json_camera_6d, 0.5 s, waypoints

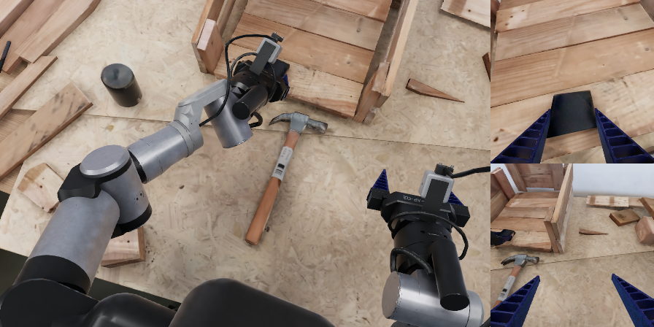R 310 29 889, 17 -65 74, 98 19 -5, 103. L 68 -222 1144, 40 -48 78, 85 51 -13, 60. Camera 1120, 0 -25 -97
{"right": {"position": [0.310, 0.029, 0.889], "rotation": [0.110, -0.735, -0.669, 0.980, 0.194, -0.052], "gripper": 0.103}, "left": {"position": [0.068, -0.222, 1.144], "rotation": [0.338, -0.715, -0.612, 0.850, 0.511, -0.127], "gripper": 0.060}}

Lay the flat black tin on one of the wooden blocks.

{"right": {"position": [0.310, 0.029, 0.889], "rotation": [0.110, -0.735, -0.669, 0.980, 0.194, -0.052], "gripper": 0.103}, "left": {"position": [0.068, -0.226, 1.129], "rotation": [0.339, -0.715, -0.612, 0.850, 0.511, -0.126], "gripper": 0.020}}
